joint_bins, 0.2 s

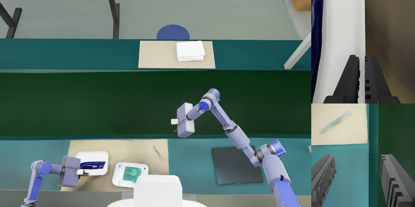R joints -29 78 49 -89 58 102 -39, 484 -87 231, -1 37 -93, 100 1 0, 30. L joints 81 69 -88 -104 -58 93 77, 271 407 36, 2 -60 -80, -100 -3 0, 4. Camera 44 -2 1351, 46 2 -89, 2 -100 -1

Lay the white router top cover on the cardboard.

128 128 128 128 128 128 128 94 128 129 128 130 129 126 130 0
